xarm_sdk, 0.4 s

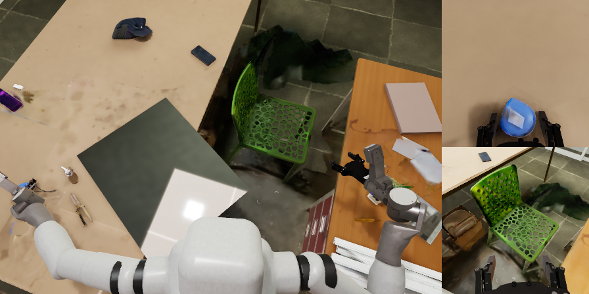R 368 -451 267, 77 29 -56, 36 -93 1, 70. L 361 865 19, 41 59 -69, 82 -57 0, 63. Camera 20 -2 1192, 40 -1 -91, -3 -100 0
right.set_servo_cartesian([368.3, -451.3, 266.7, 179.4, -55.9, 21.5])
right.set_gripper_position(850)
left.set_servo_cartesian([361.3, 865.3, 18.8, -179.8, -46.0, 54.7])
left.set_gripper_position(762)

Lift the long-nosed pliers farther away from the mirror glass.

left.set_servo_cartesian([361.4, 864.7, 26.2, -179.7, -45.9, 54.8])
left.set_gripper_position(801)
